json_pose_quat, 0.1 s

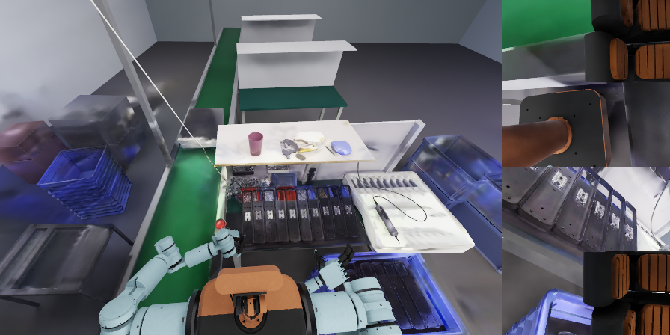R 276 -418 156, 78 -1 -62, -1 100 -2, 145, tips -79 -43 124, -126 -204 92, -101 -217 86, -14 -82 62, 5 -92 53. L 368 85 63, -65 12 -75, 72 41 -56, 140, tips -80 50 120, -118 210 88, -89 215 89, -12 83 62, 8 92 53. Camera -84 0 1219, 68 -4 -73, -6 -100 0
{"right": {"position": [0.276, -0.418, 0.156], "rotation": [0.434, -0.010, 0.901, -0.009], "gripper": 0.145, "thumb": [-0.079, -0.043, 0.124], "index": [-0.126, -0.204, 0.092], "middle": [-0.101, -0.217, 0.086], "ring": [-0.014, -0.082, 0.062], "little": [0.005, -0.092, 0.053]}, "left": {"position": [0.368, 0.085, 0.063], "rotation": [0.326, -0.523, -0.775, 0.141], "gripper": 0.140, "thumb": [-0.080, 0.050, 0.120], "index": [-0.118, 0.210, 0.088], "middle": [-0.089, 0.215, 0.089], "ring": [-0.012, 0.083, 0.062], "little": [0.008, 0.092, 0.053]}}

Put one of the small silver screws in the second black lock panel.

{"right": {"rotation": [0.434, -0.011, 0.901, -0.008]}, "left": {"position": [0.357, 0.080, 0.063], "rotation": [0.320, -0.489, -0.797, 0.155], "thumb": [-0.080, 0.049, 0.120], "middle": [-0.089, 0.216, 0.089]}}
